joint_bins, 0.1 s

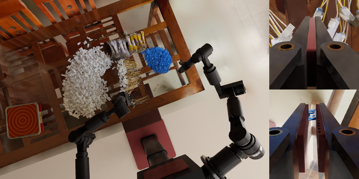R joints -62 60 103 -90 41 120 0, 527 -386 47, 0 -1 -100, 34 -94 1, 7. L joints 18 82 -39 -73 -66 90 18, 456 46 61, 1 -20 -98, -100 7 -2, 0. Camera 376 44 1375, 10 -4 -99, -34 -94 0

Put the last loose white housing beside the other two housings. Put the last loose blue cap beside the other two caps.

124 130 128 122 129 128 131 0 122 141 131 140 133 123 106 0
